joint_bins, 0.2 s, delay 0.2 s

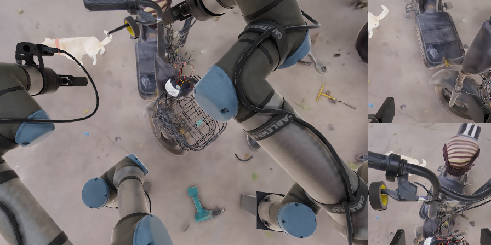R joints -35 -95 -64 -69 85 16, 511 70 1087, 47 49 -73, 62 -78 -11, 88. L joints -45 -53 -109 -85 72 39, 373 440 926, 50 2 -86, 2 -100 -1, 88. Camera 89 -11 1489, 29 9 -95, 12 -99 -6

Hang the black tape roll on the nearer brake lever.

139 117 141 130 128 129 255 128 128 128 128 128 128 255
